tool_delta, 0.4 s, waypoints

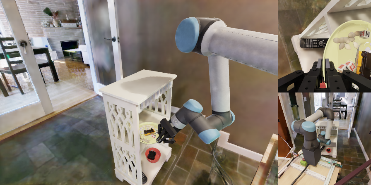R 95 571 582, -52 84 14, -52 -44 73, 4. Camera 278, -2 42 91, 100 4 0

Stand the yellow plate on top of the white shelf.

R544490381483476546496
